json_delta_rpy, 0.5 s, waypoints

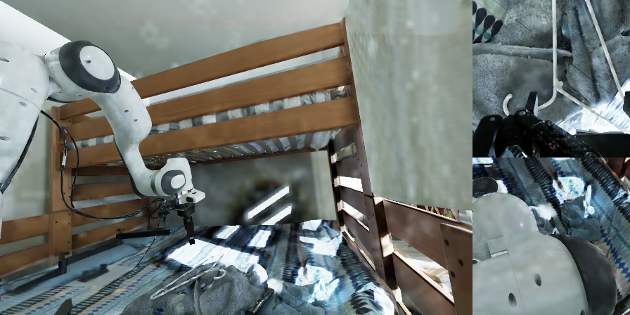R 338 479 268, 10 20 -98, -12 97 19, 88. Camera 383 -376 503, 20 97 11, 98 -19 -9

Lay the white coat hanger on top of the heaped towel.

{"arm": {"position": {"x": 0.5, "y": 0.3, "z": -1.6}, "rotation": {"roll": -0.4, "pitch": 0.1, "yaw": -0.2}}}
